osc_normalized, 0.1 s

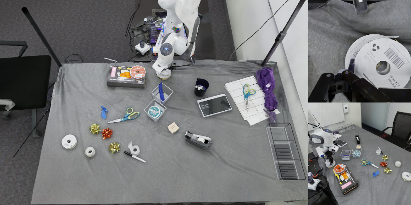R 291 -67 40, -26 2 -96, 2 100 2, 82. Camera 1221 -157 1392, -45 1 -89, 1 100 0

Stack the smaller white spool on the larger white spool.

[0.000, 0.002, 0.002, 0.008, -0.004, 0.003, -0.20]
